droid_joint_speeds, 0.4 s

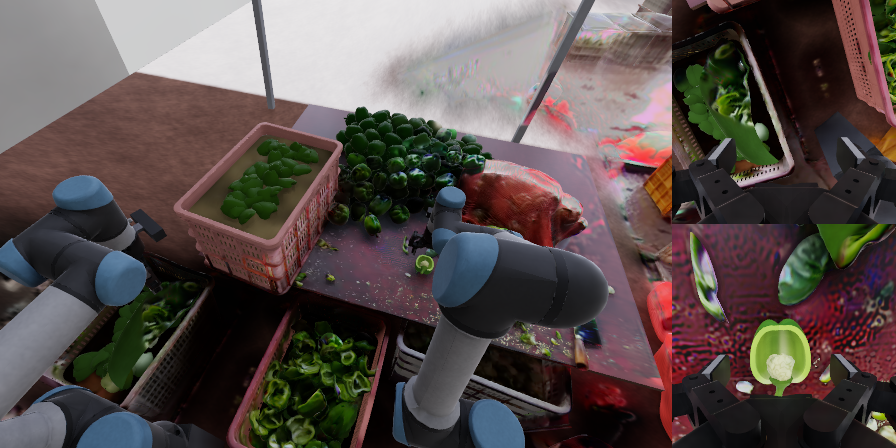R joints -196 -73 114 -131 -90 6, 536 -395 68, 0 0 -100, -37 -93 0, 85. L joints -203 -117 117 -89 -89 18, 329 396 294, -1 2 -100, -66 -75 -1, 85. Camera -93 -35 984, 65 -4 -76, -4 -100 2

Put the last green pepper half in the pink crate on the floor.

[-0.01, 0.11, 0.05, -0.16, 0.00, -0.01, 0.00, 0.00, 0.00, 0.00, 0.00, 0.00, 0.00, 0.00]
